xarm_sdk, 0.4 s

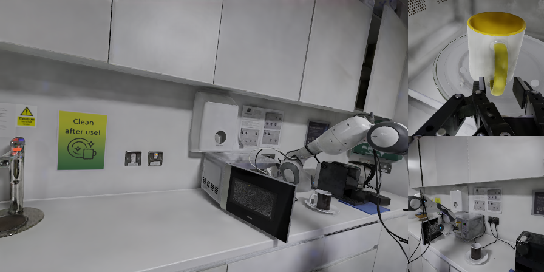R 712 142 102, 87 34 -37, 37 -93 0, 40. Camera -121 960 484, 86 -49 -10, -48 -87 12
arm.set_servo_cartesian([711.8, 141.9, 101.7, 179.5, -68.4, 22.0])
arm.set_gripper_position(391)

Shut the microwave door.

arm.set_servo_cartesian([640.8, 118.1, 121.0, 179.5, -69.2, 23.6])
arm.set_gripper_position(6)
